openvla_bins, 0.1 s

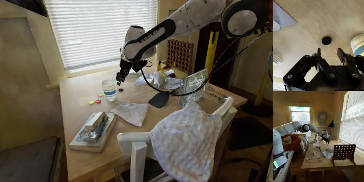R -99 -56 920, -29 76 59, -40 46 -79, 49. Camera 441, -6 -88 -47

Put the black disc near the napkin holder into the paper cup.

128 127 128 128 128 128 142
